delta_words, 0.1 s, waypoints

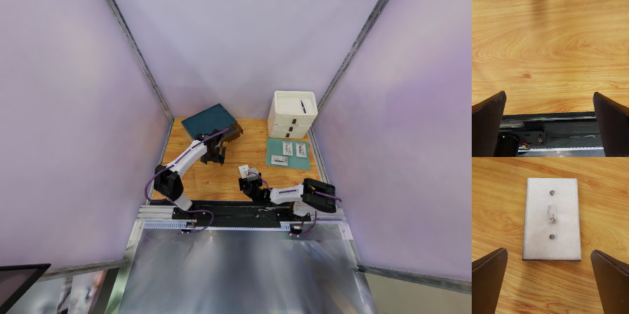R 71 891 359, -25 39 89, 96 -1 28, 85. L -136 809 433, 1 97 24, 99 1 -10, 85. Camera 954, 0 86 50, 100 0 0

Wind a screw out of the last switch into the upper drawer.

R down 3 away 2 tipaway 3 cw 1 tipleft 1 open 1 L down 1 tipaway 0
